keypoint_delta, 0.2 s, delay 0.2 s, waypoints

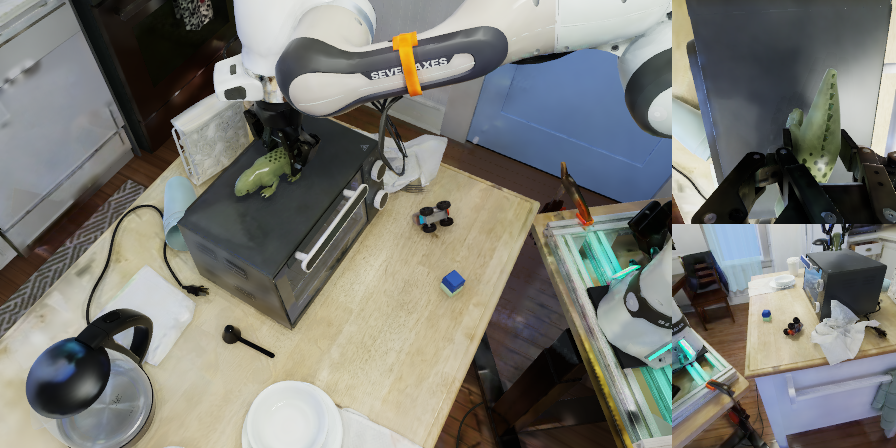R -89 688 594, -1 100 -2, 81 0 -58, 46. Camera 955, 0 83 56, 100 0 0

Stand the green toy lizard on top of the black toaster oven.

R490526510534500483470501530
